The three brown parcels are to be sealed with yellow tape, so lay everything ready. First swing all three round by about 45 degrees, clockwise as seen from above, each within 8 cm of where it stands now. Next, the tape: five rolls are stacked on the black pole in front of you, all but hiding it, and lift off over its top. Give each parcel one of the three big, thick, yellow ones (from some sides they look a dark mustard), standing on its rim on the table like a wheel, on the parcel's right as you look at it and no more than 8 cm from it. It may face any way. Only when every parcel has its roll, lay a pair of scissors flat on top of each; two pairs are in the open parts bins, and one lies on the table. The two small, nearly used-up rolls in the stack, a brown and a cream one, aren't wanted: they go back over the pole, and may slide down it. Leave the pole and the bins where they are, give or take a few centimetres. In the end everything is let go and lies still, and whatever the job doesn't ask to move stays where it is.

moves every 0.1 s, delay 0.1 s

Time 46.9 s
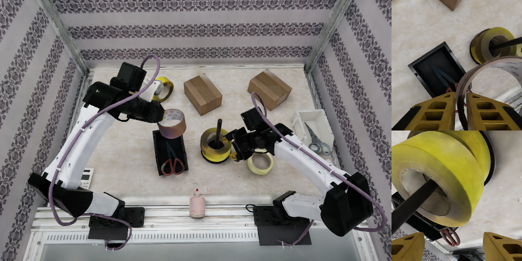C559 R527704358450584520545545423049 L468665369541585534588473461008

L495492503505500501494
L496492502504500500494
L498493501504500500494
L499495500
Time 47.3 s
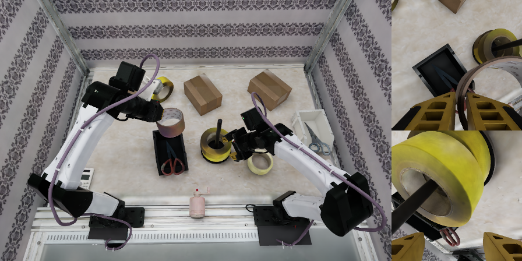C559 R527704358450584520545545423049 L467664369540584536588475460008

L500497500
L502499501
L502501501
L502501502
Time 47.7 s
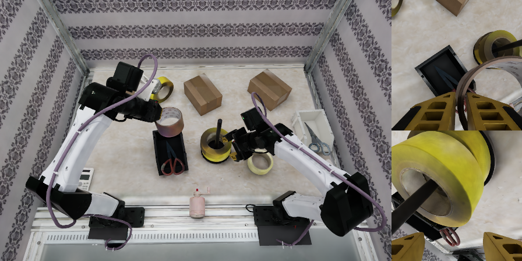C559 R527704358450584520545545423049 L467662369540584538588476460008

L502501502
L502501502
L502501501
L502501501
L501502501
hold
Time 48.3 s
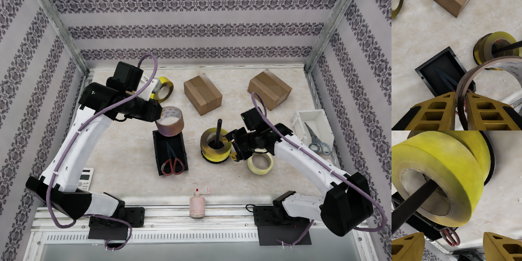C559 R527704358450584520545545423049 L467662369540583539588476459008

L500502500
L500502500
L500502500
L500502500
L500502500
R494509501 L500502500
R489516501 L500502500
R489517501 L500502500
R491517503 L500502500
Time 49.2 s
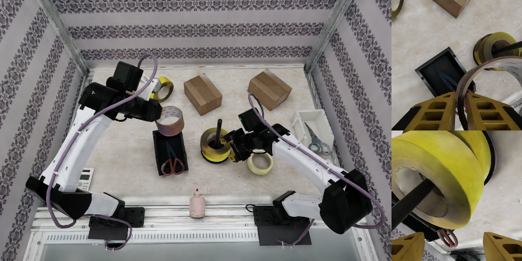C559 R525707357450585518547544424049 L467662370540583539588476459008

R492514506501503501500 L500502500
R492514506501503501500 L500502500
R493512504501503501500
R496510504501503502500
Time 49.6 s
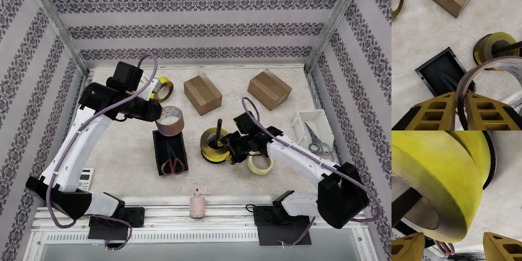C559 R523712357451585518548543424049 L467662370540583539588476459008

R497509504502502502500
R498510503
R498511503
R498509503
